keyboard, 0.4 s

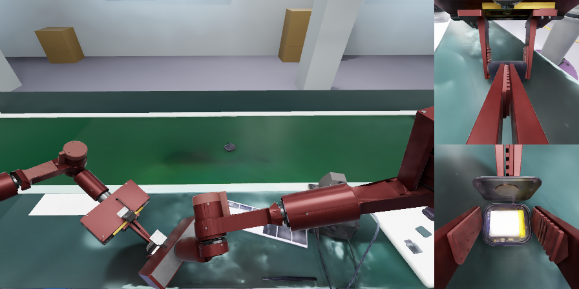R -167 595 266, -54 77 34, 53 0 85, 49. L -197 568 286, 75 47 -47, -53 1 -85, 0. Base. Camera 611, 0 63 78, 100 0 0

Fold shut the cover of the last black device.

R> x43 L> d8 f2 s5
